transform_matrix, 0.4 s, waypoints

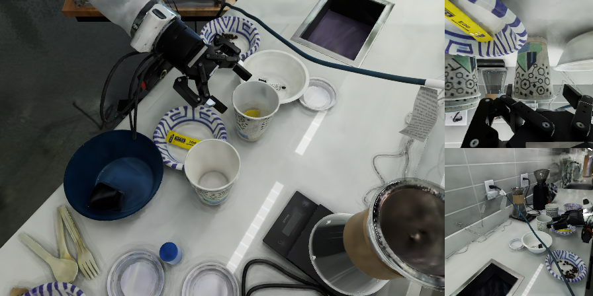R 617 274 97, 49 77 -40, -84 54 1, 88. Camera 959 240 540, -46 1 -89, 1 100 0
matrix: -0.227 -0.842 0.489 0.617 -0.331 0.539 0.774 0.274 -0.916 0.014 -0.401 0.097; gripper: 0.088

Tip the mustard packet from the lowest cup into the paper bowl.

matrix: -0.234 -0.837 0.494 0.636 -0.358 0.547 0.757 0.297 -0.904 0.000 -0.428 0.077
